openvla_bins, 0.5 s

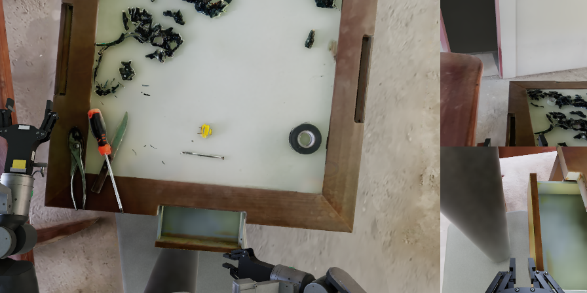R 20 287 967, -75 -7 65, 9 -100 -1, 17. L -378 -80 764, 5 -97 23, 100 6 4, 70. Camera 965, 3 2 -100

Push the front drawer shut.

131 94 127 127 133 130 63 128 128 128 128 128 128 255
